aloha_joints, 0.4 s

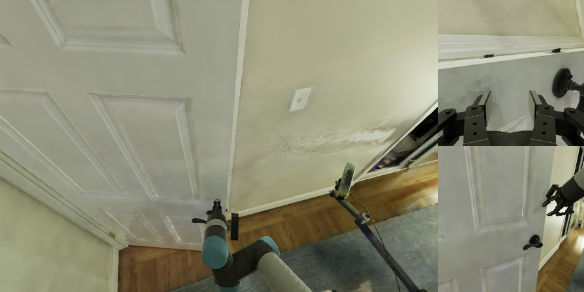R joints -174 -87 128 -177 -110 108, 546 108 267, 70 -27 -66, -61 23 -76, 40. Camera 217 218 1117, 59 -21 -78, -33 -94 0
[-3.032, -1.521, 2.232, -3.081, -1.926, 1.890, 0.47]

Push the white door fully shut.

[-3.081, -1.448, 2.184, -3.154, -1.888, 1.843, 0.47]
